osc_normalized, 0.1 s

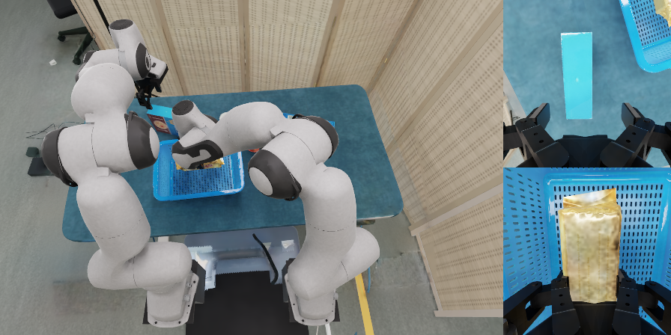R 446 166 89, -2 -1 -100, -99 -11 2, 43. L 650 343 233, 0 0 -100, -96 26 0, 85. Camera -120 -35 1100, 47 -1 -89, -1 -100 0

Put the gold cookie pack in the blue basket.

[0.001, -0.001, -0.069, 0.000, 0.000, 0.000, 0.42, 0.000, 0.000, 0.000, 0.000, 0.000, 0.000, -1.00]
